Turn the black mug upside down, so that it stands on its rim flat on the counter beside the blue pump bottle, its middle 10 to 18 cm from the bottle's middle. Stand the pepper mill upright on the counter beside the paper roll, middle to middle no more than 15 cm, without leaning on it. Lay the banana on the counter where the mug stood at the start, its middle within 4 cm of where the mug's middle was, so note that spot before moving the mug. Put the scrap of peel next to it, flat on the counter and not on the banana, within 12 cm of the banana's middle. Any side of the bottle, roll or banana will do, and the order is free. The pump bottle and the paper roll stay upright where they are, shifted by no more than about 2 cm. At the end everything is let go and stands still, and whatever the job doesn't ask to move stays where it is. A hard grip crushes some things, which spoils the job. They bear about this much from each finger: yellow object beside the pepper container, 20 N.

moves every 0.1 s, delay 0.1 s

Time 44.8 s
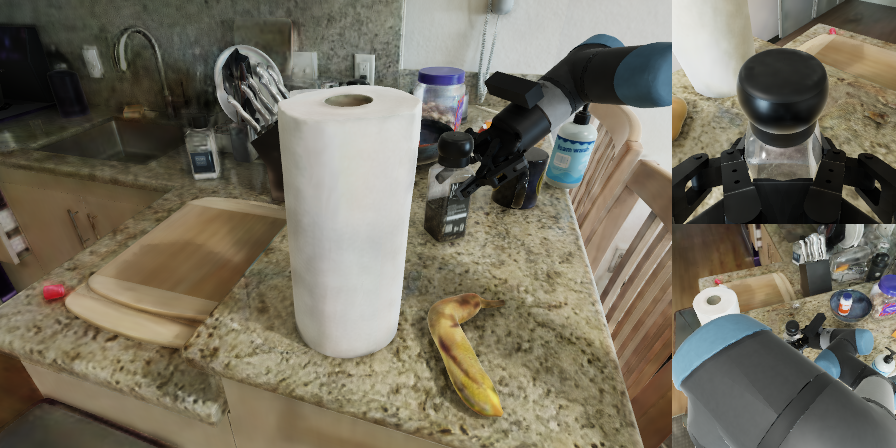C531 R544570396423557473468501595051

R500478499
R500484500
R500492501
R500497501
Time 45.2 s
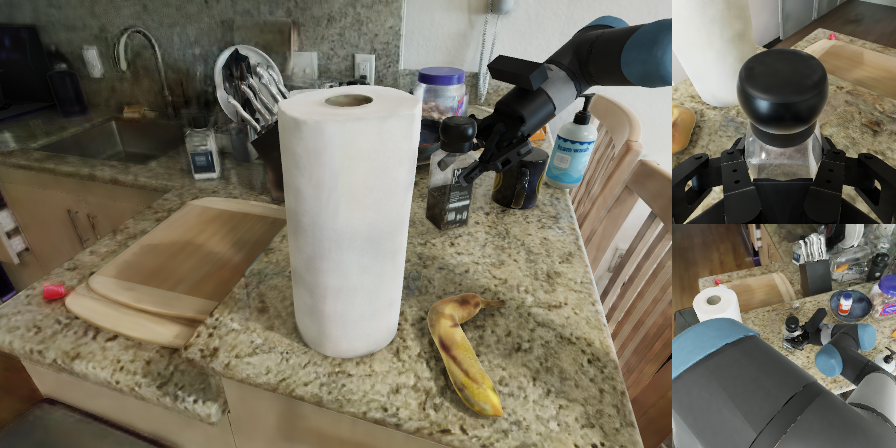C531 R544565396423557473468501595050

R500497501
R500497501
R500497501
R500498500
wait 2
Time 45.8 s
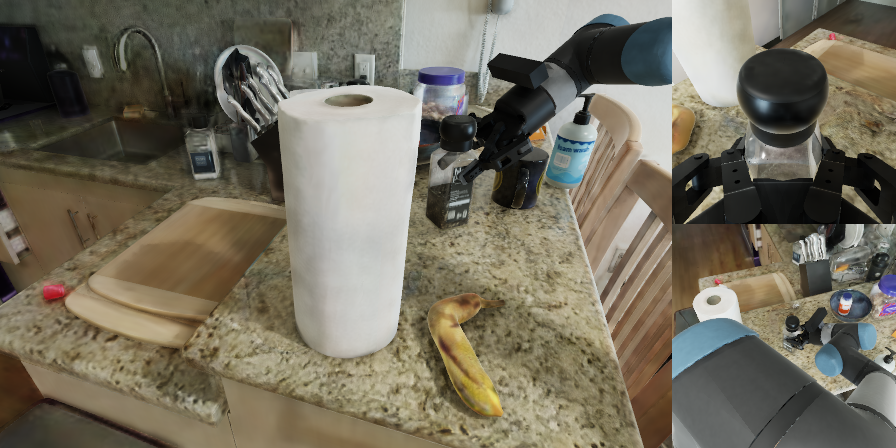C531 R544565396423557473468501595051

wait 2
R496496496500498500490
R492491493500497500490
R478489482500490500490
R468490473500485500490
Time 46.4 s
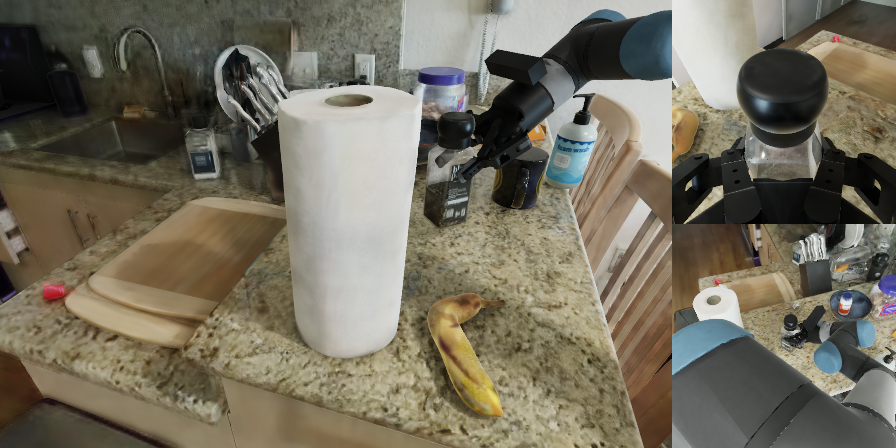C531 R541562393424557470464501593050

R460493466501478501490
R460497465500475500490
R463503468500476500490
R466508471500479500490
